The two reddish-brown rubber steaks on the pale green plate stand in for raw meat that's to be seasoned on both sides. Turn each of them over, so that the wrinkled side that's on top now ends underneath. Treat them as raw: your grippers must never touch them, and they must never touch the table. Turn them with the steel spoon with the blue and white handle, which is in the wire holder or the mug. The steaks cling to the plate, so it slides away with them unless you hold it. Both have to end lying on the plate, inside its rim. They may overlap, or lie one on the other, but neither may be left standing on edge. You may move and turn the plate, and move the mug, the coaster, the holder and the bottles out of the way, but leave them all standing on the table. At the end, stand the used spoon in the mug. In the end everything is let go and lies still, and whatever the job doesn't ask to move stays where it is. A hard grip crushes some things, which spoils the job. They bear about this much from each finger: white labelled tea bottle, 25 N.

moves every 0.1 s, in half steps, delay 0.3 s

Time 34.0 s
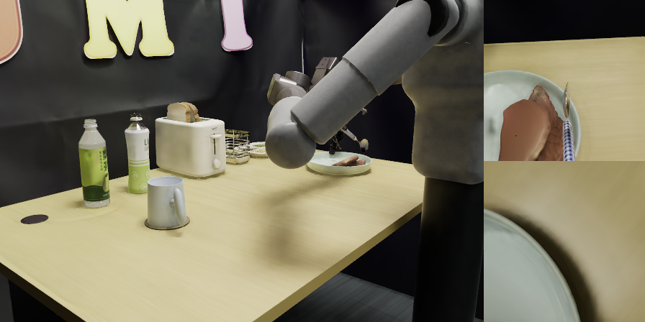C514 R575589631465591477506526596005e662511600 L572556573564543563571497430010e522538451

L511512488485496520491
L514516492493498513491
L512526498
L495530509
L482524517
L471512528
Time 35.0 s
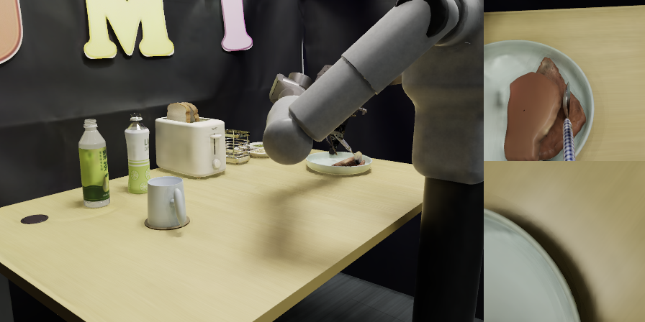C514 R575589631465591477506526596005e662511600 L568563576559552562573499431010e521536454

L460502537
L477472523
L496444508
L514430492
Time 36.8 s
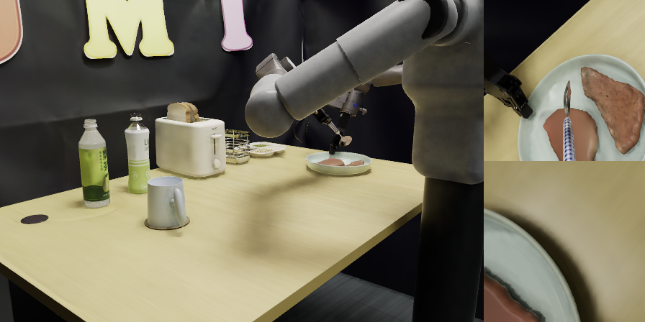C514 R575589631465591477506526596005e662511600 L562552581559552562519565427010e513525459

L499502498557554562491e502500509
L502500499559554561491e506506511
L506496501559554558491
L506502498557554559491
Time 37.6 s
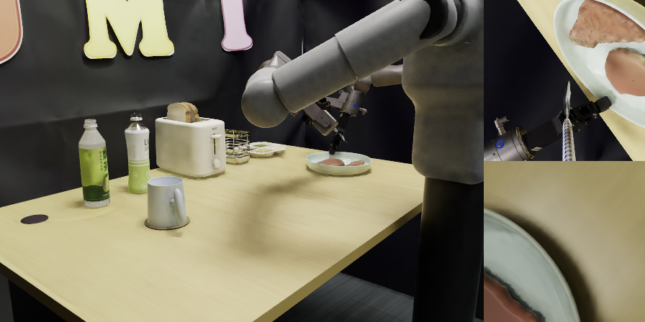C514 R575589631465591477506526596005e662511600 L561552582559552562425564517010e512521462

L580506472503500533491
L583504472500496528491
L578504473499496524491
L568500479501498520491
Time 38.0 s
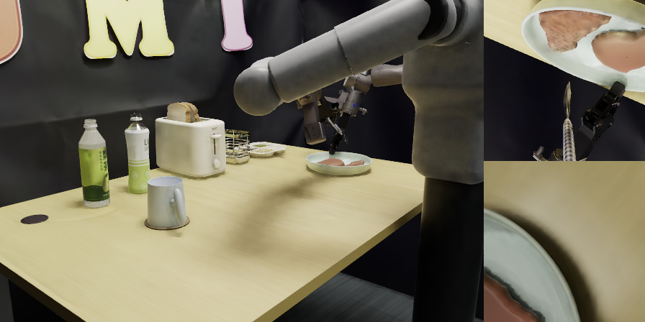C514 R575589631465591477506526596005e662511600 L567554579546562564411529536010e511518463

L553502483501498517491e508500527
L535502490499500508491e499486518
L527502492499502508491
L522502495500498510491
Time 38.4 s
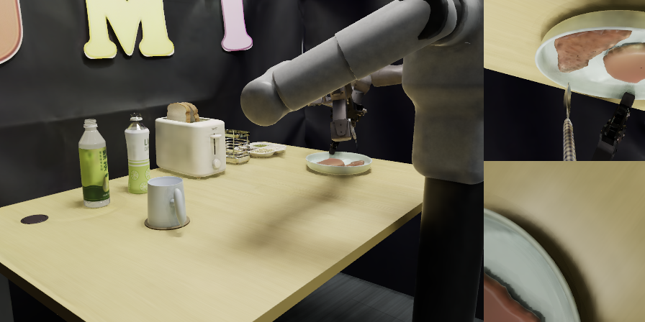C514 R575589631465591477506526596005e662511600 L579554575533569565406515532010e513522466

L529502492500500510491
L527502492501500507491e502488519
L522502493499500506491e498484517
L518502493501500507491
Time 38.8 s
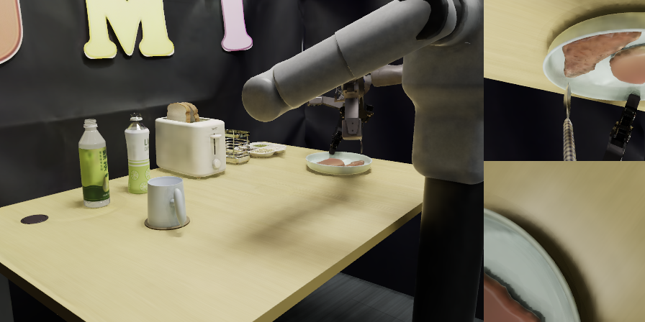C514 R575589631465591477506526596005e662511600 L583555574528571565405509531010e514520470

L519500495501500507491
L521502494
L515500496
L507502497e498490507
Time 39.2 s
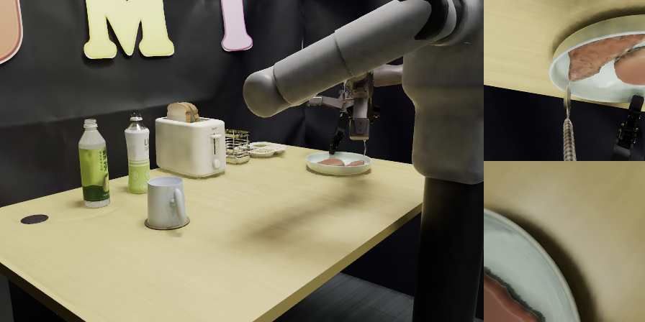C514 R575589631465591477506526596005e662511600 L586555573523572565405504530010e514519473

L504502499e498490507
hold
hold
hold
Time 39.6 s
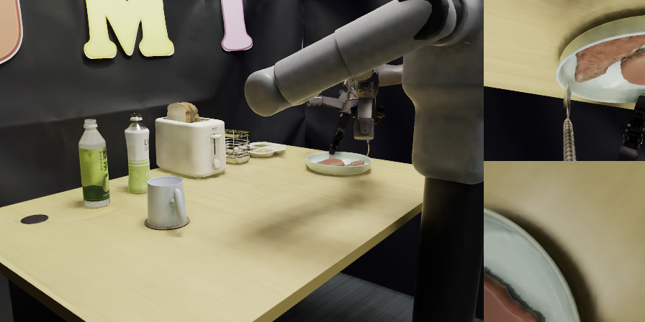C514 R575589631465591477506526596005e662511600 L588555573524572565405504530010e515519474

L497524500498498501491
L493548501
L500552497500498503491
L503544495501498507491
L512530496503500513491
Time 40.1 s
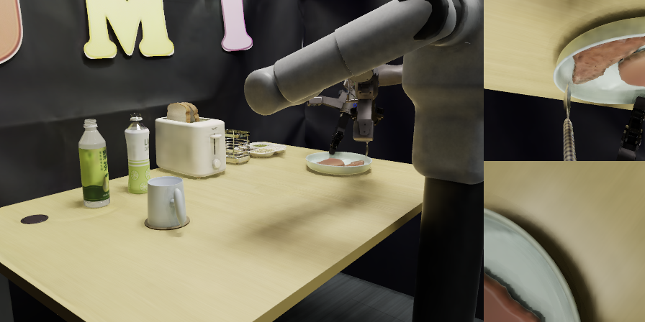C514 R575589631465591477506526596005e662511600 L587559573523572566405503530010e515519474

L517524496504502515491
L519516498505502516491
L517516499504502517491
L506514508502502516491
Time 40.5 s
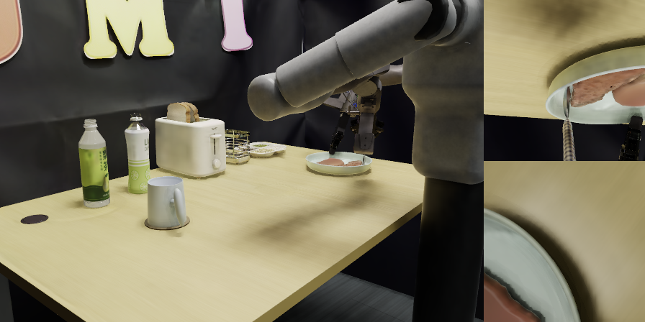C514 R575589631465591477506526596005e662511600 L587565573516572567404494529010e517522475

L494514515504502515491
L479510522502500509491
L472504525
L484488512498498491491
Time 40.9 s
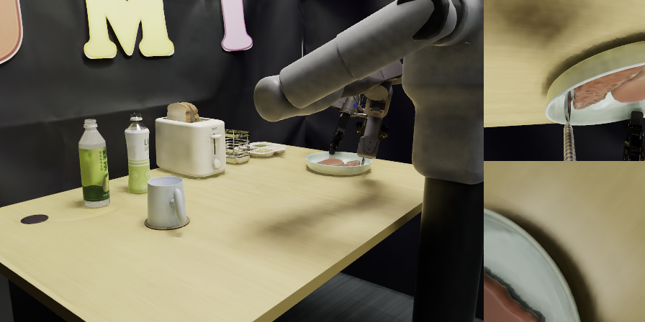C514 R575589631465591477506526596005e662511600 L588567575508571570406483529010e519522478

L499474496496498483491
L487480474495510484491
L473492463496520488491
L461498470498516494491
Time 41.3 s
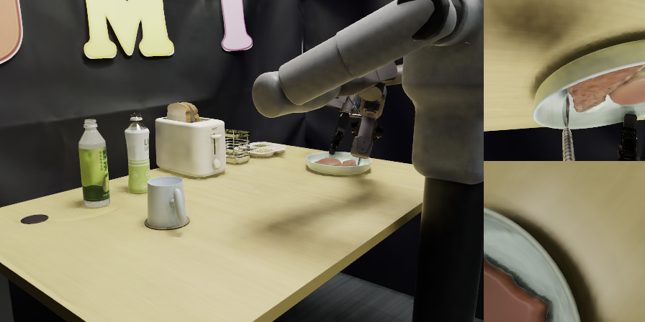C514 R575589631465591477506526596005e662511600 L586566576512572568405488529010e517520476

L477506477502508506491
L491514479507502515491
L500516484508502517491
L501514494507500515491
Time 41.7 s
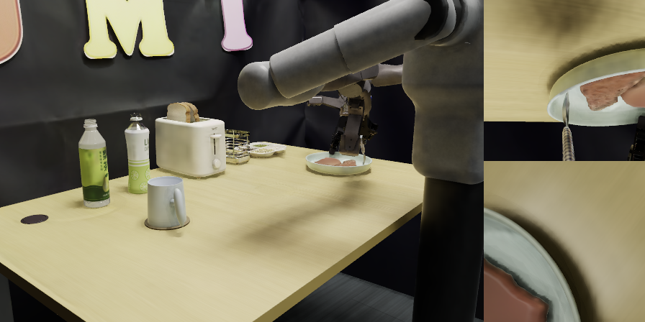C514 R575589631465591477506526596005e662511600 L582566570522572565408493539010e512516470

L494508502503500510491
L491502505
L487500506
L483500508
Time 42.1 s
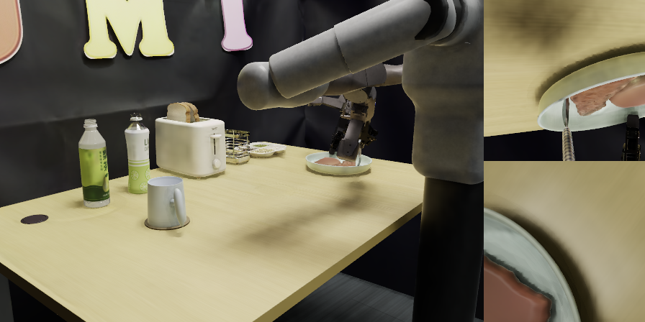C514 R575589631465591477506526596005e662511600 L581568569515571569410482539010e511516469

L479500509
L478500510
L482500507
L487500506
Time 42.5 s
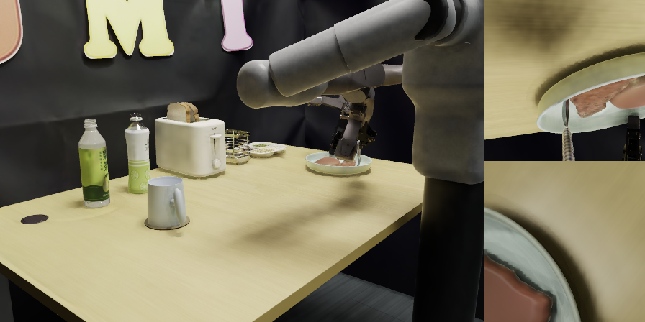C514 R575589631465591477506526596005e662511600 L580568569516572568410482540010e511515469

L493498503
L493498503
L494500502
L494500502
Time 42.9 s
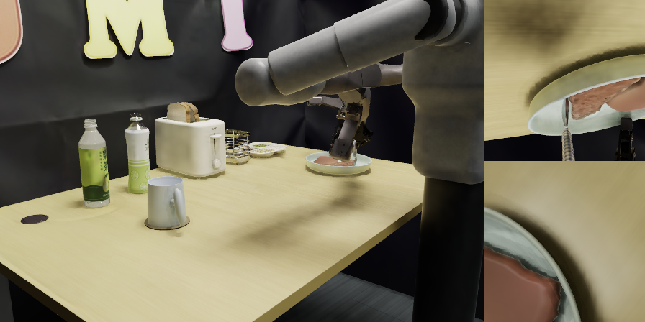C514 R575589631465591477506526596005e662511600 L578568570516572568410482540010e511514469

L495498504
L495498504
L494500502
L495500504
L495500504
L497498502
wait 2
L497492502
L494488505501500502491
L492480506502502503491
L492474506504506505491
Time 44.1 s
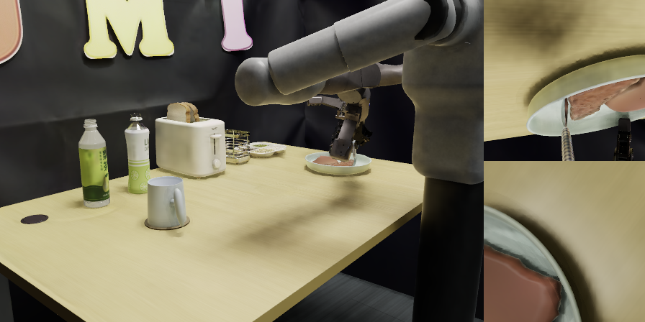C514 R575589631465591477506526596005e662511600 L577568570515572568410481540010e510514469

L486470508505510506491
L482472509505512506491
L478476510502512506491
L473480511502512506491
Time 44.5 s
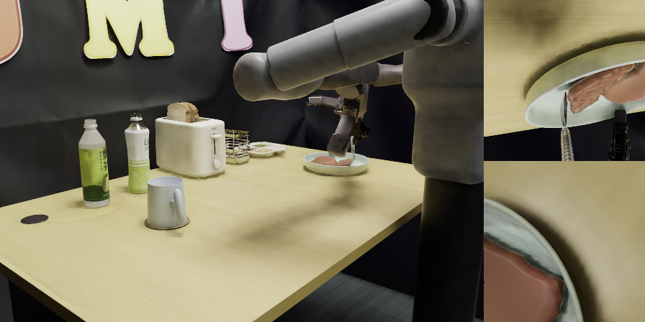C514 R575589631465591478506526596005e662511600 L576564572516571569412478543010e509510469

L470484514503514507491
L469490512502514506491
L468494511502512506491
L466496512502512506491
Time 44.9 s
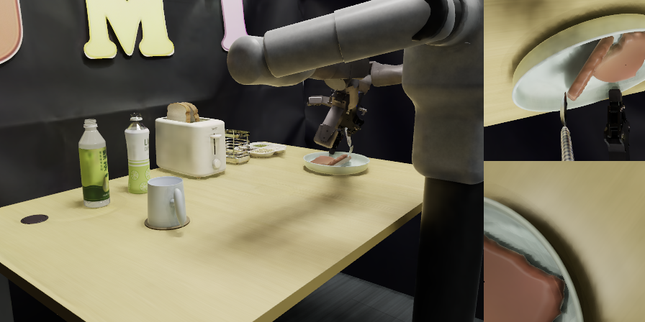C514 R575589631465591478506526596005e662511600 L572559574520569569418473551010e507503468

L460500517496512498491
L459500522490510490491
L457504527488506489491
L466508525488506489491
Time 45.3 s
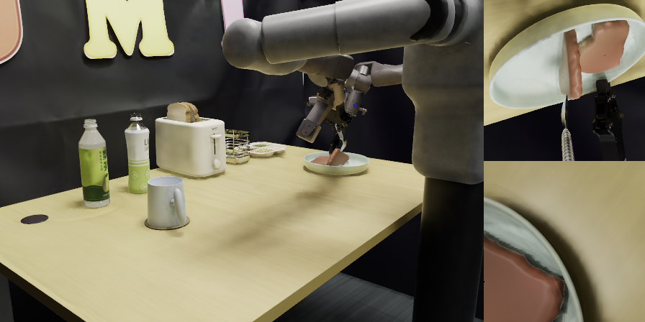C514 R575589631465591477506526596005e662511600 L566557578525569568424471558010e505497467

L475514520491504489491
L479516519493502491491
L506506498492502493491
L528494480493502495491
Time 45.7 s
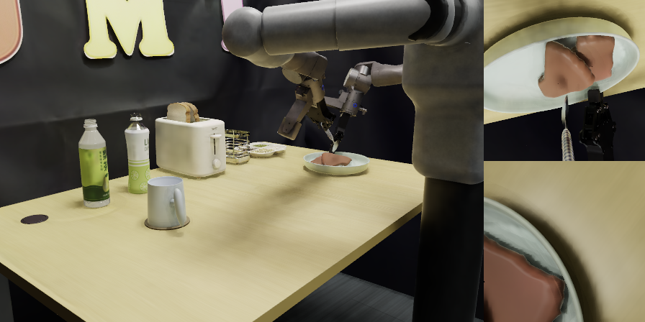C514 R575589631465591477506526596005e662511600 L557557584532571563424480562010e505494469

L538486474495502494491
L529488479497502493491
L526490482498502494491
L522494483
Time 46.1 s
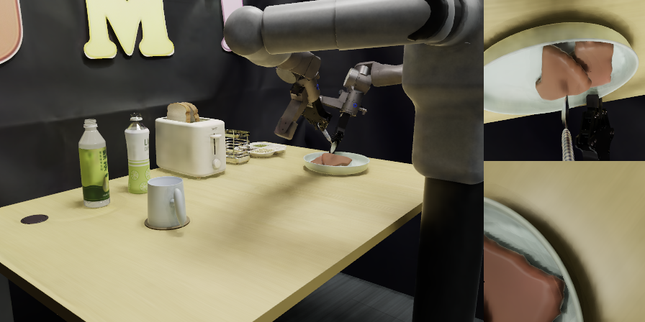C514 R575589631465591477506526596005e662511600 L558557583534572561423484562010e506493470

L523496484496502495491
L522496483495502497491
L522494485
L522494485
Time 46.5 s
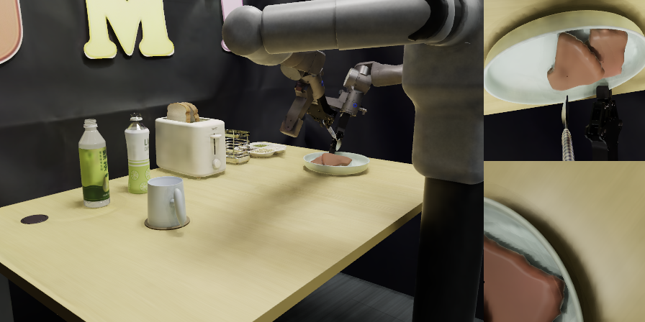C514 R575589631465591477506526596005e662511600 L561555581535572560423486562010e505493469

L516498488
L513500490
L509502493
L511502494
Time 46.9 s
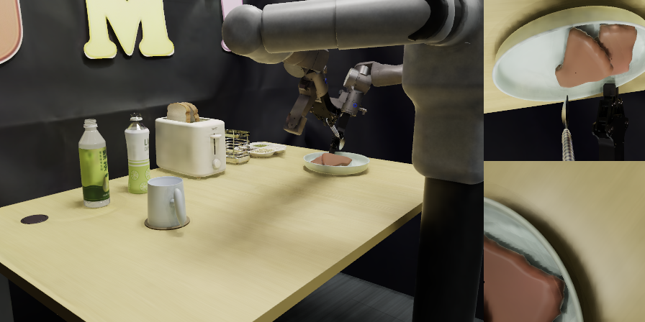C514 R575589631465591477506526596005e662511600 L562554579535572560423486562010e505493469

L511502494
L508502494
L506502495
L503502498
hold
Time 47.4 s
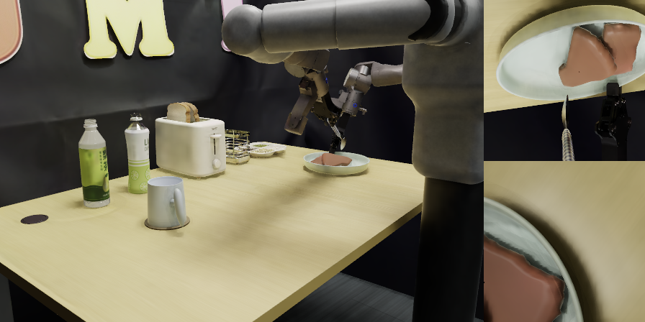C514 R575589631465591477506526596005e662511600 L563554579536572559423487563010e505493468

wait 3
L488508504490508500491
L478516510481516502491
L462516523481518508491
L462514523479520509491
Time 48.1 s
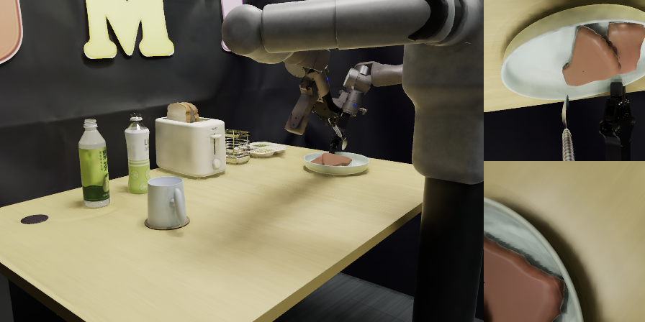C514 R575589631465591477506526596005e662511600 L564555578539574555425491566010e506491471

L480536511494510512491
L498556501510502515491
L510550487513502513491
L503528495513502513491
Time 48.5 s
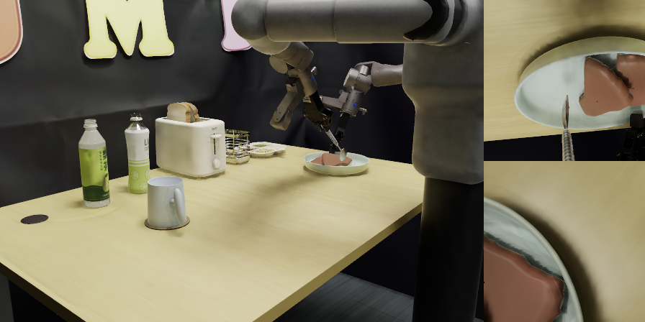C514 R575589631465591477506526596005e662511600 L557559582539581543433494574010e509488478

L491504507509500508491
L486496514505500503491
L478488520
L478484520
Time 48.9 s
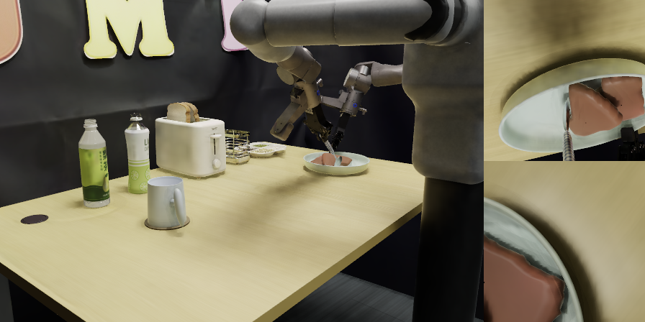C514 R575589631465591477506526596005e662511600 L558566581534581549435483574010e509490477

L475484523
L475488523
L483484514495500497491
L497478502486500488491
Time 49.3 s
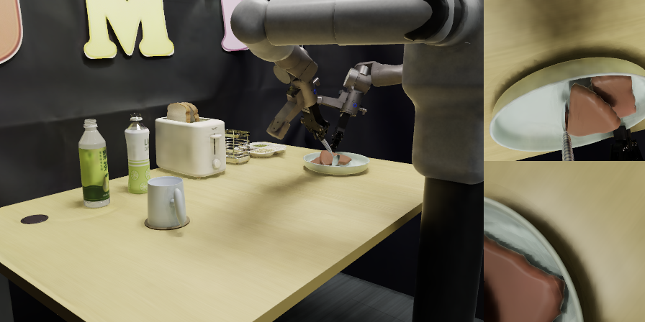C514 R575589631465591478506526596005e662511600 L555564583534580549435483574010e509489478

L500444497488500489491
L501414494493500495491
L499434498
L498472504
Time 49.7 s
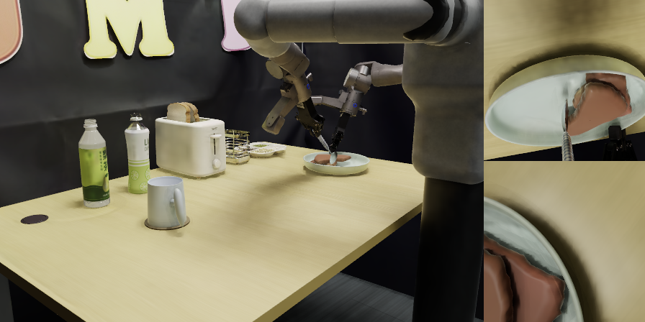C514 R575589631465591477506526596005e662511600 L554560583539582543434492575010e510486480

hold
hold
hold
R498500501500500500514 L480490478495488504491
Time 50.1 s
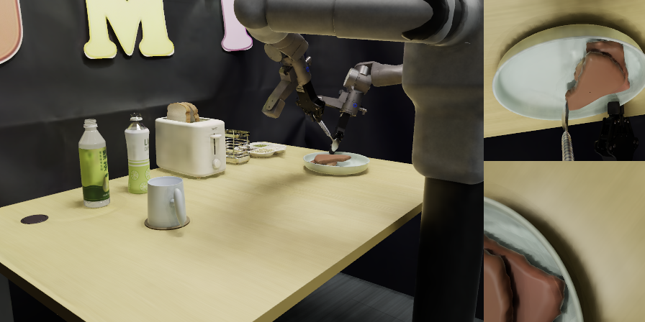C514 R575589631465591477506526596005e662511600 L554552583539582542434493575010e509481478

L461480457492478509491
L459474456495480509491
R501500504500500500496 L462476456495482509491
R501500504500500500494 L457478450492478509491
R500500503500500500495 L459480456493480508491
R502482506 L461480457495480509491
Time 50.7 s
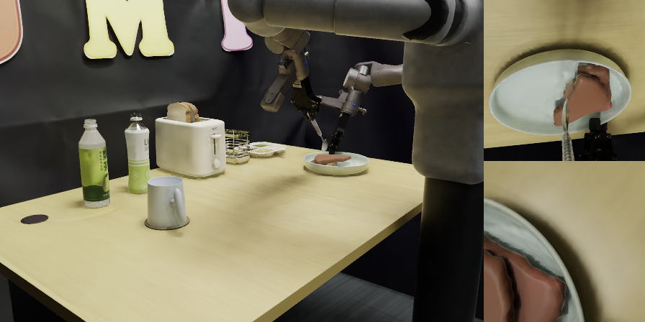C514 R574589631465591477506527596016e662511600 L546549574528586542424493565010e507479471

R506464513 L457482450492476512491
R507462518 L462482456493480511491e498468466
R508456519501502502509 L464482457495482509491e501460466
R511448520500500500509 L450482450492478512491
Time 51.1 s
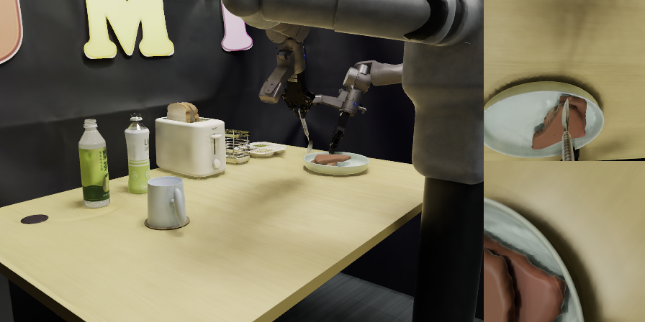C514 R575586632465591476505527596012e662510600 L537546564514591540415491551010e505476463

R509450521501500502506 L455484454493480511491
R512444524503502500514 L461484457493480511491
R517436525502502499513 L459484451492478509491e506464469
R512438524501500502509 L461484457495480509491e510452471
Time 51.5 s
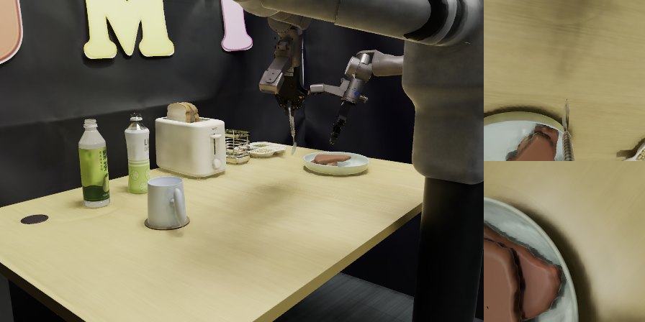C514 R576577635464590477505527596020e663505601 L529543555503593536409488539010e504470457

R512438524501500502514e503456507 L451484455493478513491
R516434526500502500513e503452507 L452486449492478512491
R515436529502502499509 L458486457493480511491
R508464519 L455486454492478512491e521442478
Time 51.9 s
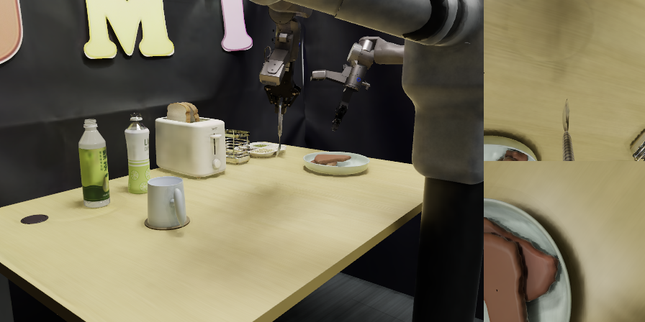C514 R579566638465591476505527596036e664500602 L521541546492595530405484525010e505465451

R503488507 L450486447490476513491e527436479
L454486455493480513491
Re504482502 L457486455492480512491
Re504478502 L454488449492478512491
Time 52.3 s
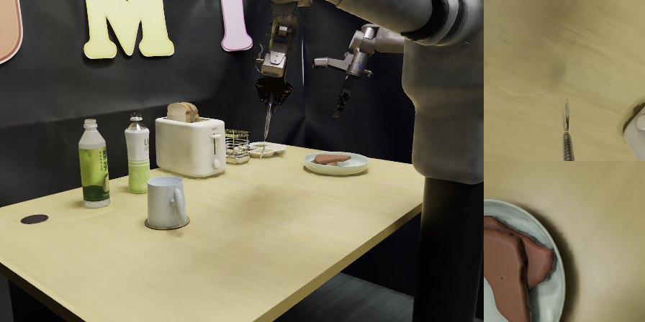C514 R580558642465591477506526596045e664494603 L513539535482596521403479511010e508457447

R505500506 L455488457493480511491e535446490
L458488454493480511491e536446494
L449486446490476513491
L455488454492480512491
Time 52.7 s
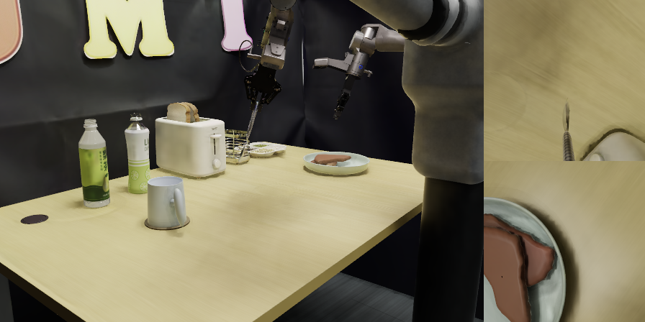C514 R581558642465591478506526596045e664493603 L505537526473595513404473498010e513449444

Re503480500 L457490455492480512491
Re503478500 L453488451492476512491
R504498502 L457490455492480512491
L455490454492480512491e502498493
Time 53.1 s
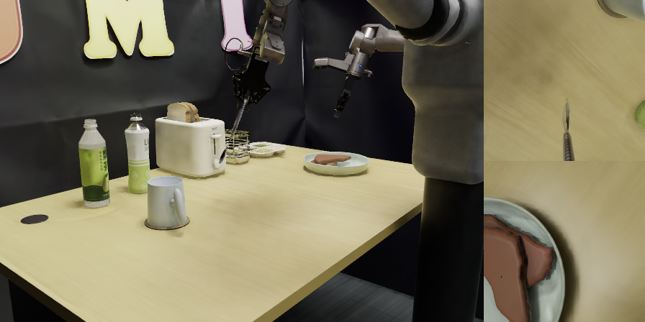C514 R580559642465591477506527596045e664492603 L497535516465594502407466485010e518441442

L457492452490478510491e495506491
L461494457493480508491
L478498476497488505491
L481498479497490505491
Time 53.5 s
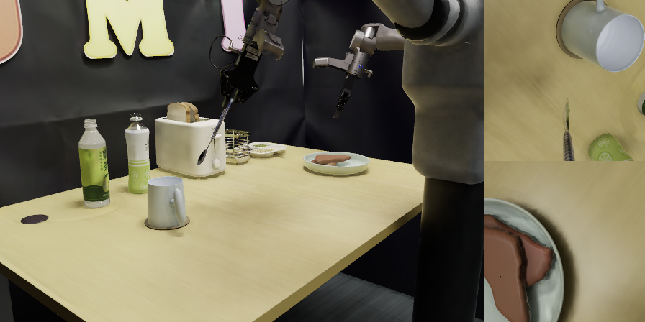C514 R581558642465591477506526596045e664490603 L488533506459590490413457474010e520438442

Re500482500 L478498479497490505491e484520490
Re500480500 L477498477497490505491e479526486
R502500503 L488504484498492501491
L490502487497494502491
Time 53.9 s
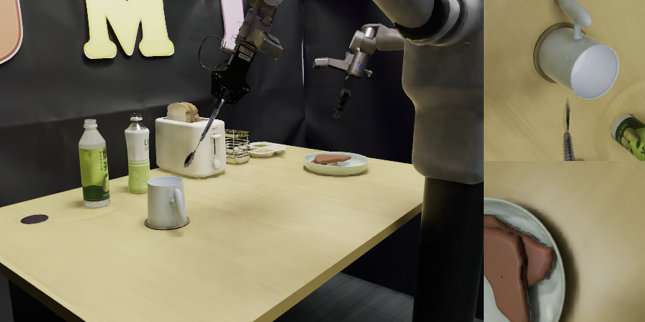C514 R580558642464591477506527596045e664489603 L483532501456588483418453468010e520439441

L488500489497494502491
L488498489498494504491e495508497
L487498490498494504491e492510493
L490502490
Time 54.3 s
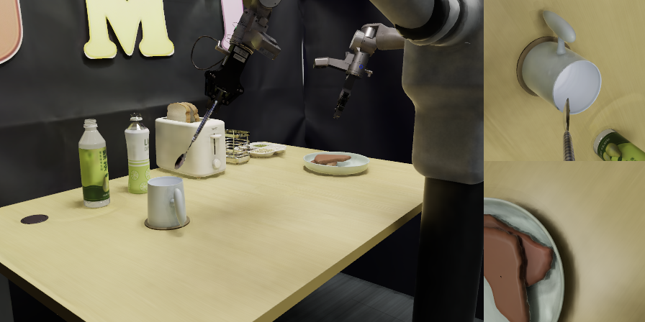C514 R581558642465591477506527596045e664488604 L481533498456588480420452465010e518441440

L493500495
Re500486500 L498500497
Re500486500
R502498503
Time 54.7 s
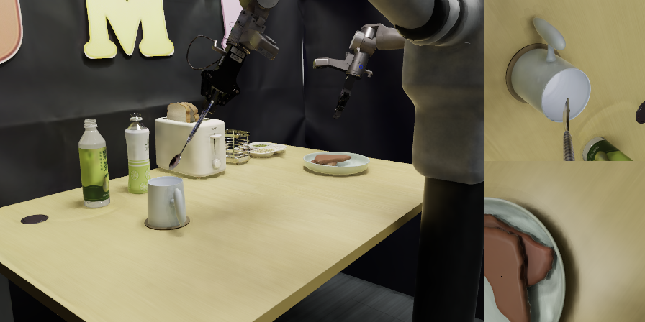C514 R581558642465591477506527596045e664487604 L479533496456587478421450463010e517442439

hold
hold
hold
hold
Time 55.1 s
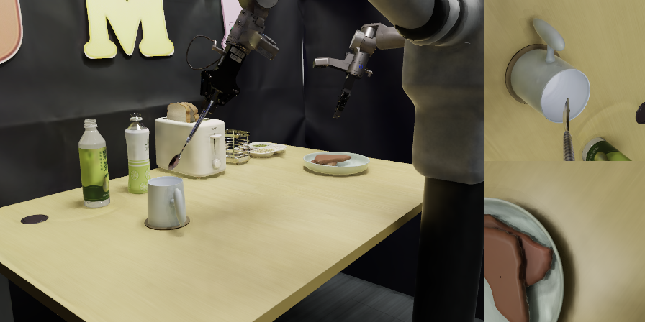C514 R581558642465591478506526596045e664486604 L479533496456587478422450463010e517442439

hold
hold
hold
L492528496498498501491
